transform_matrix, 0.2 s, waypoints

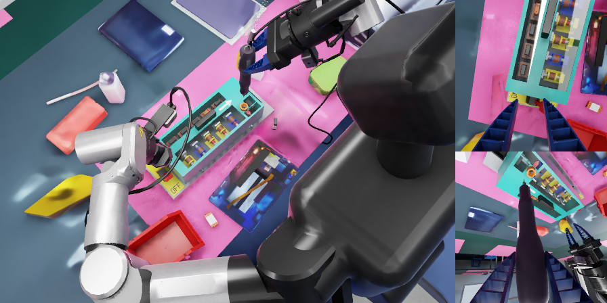R 384 -111 320, 46 45 -77, -63 77 7, 42. L 426 164 170, 7 -34 -94, -98 -20 0, 36. Camera 62 298 1150, 23 -24 -94, -73 -69 0
right matrix: -0.621 -0.635 0.459 0.384 -0.453 0.769 0.450 -0.111 -0.639 0.071 -0.766 0.320; gripper: 0.042
left matrix: 0.194 -0.979 0.066 0.426 -0.918 -0.205 -0.339 0.164 0.345 0.005 -0.938 0.170; gripper: 0.036

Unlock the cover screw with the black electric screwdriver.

right matrix: -0.650 -0.593 0.475 0.376 -0.420 0.801 0.426 -0.103 -0.633 0.077 -0.770 0.317; gripper: 0.000
left matrix: 0.202 -0.977 0.066 0.426 -0.920 -0.213 -0.330 0.164 0.336 0.006 -0.942 0.170
